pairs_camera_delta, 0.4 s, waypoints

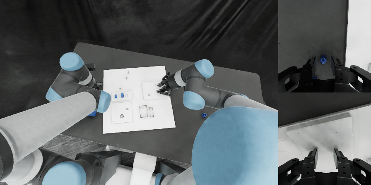R 117 -25 783, -49 24 84, -18 91 -37, 30. L -255 -8 785, 0 38 93, 100 -8 4, 29. Camera 758, 0 -37 -93

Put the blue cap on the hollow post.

R: position x=+0 y=+0 z=+0 rotation rx=-0.1 ry=-0.1 rz=-0.2 grip=+1 | L: position x=-1 y=+2 z=+6 rotation rx=-0.1 ry=+0.0 rz=+0.0 grip=+1
